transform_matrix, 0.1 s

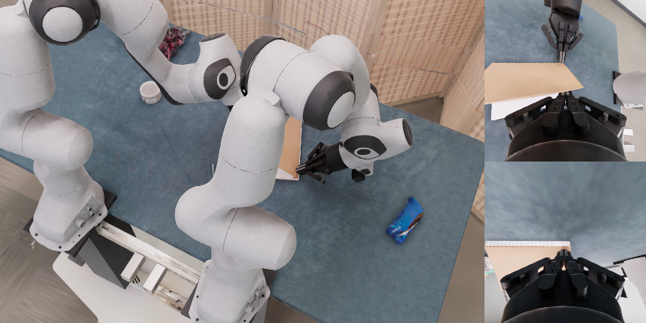R 360 -279 42, -23 67 -71, -94 -34 -1, 1. L 342 -146 106, -21 -51 -84, -92 -18 34, 1. Camera -355 -447 1271, 46 23 -86, 45 -89 0
right matrix: 0.247 -0.942 -0.227 0.360 -0.666 -0.335 0.667 -0.279 -0.704 -0.014 -0.710 0.042; gripper: 0.001
left matrix: 0.319 -0.925 -0.207 0.342 -0.843 -0.176 -0.509 -0.146 0.434 0.337 -0.835 0.106; gripper: 0.001

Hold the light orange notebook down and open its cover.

right matrix: 0.243 -0.942 -0.233 0.374 -0.681 -0.337 0.650 -0.299 -0.690 0.001 -0.723 0.071; gripper: 0.000
left matrix: 0.295 -0.934 -0.201 0.349 -0.821 -0.140 -0.553 -0.165 0.489 0.328 -0.808 0.141; gripper: 0.000
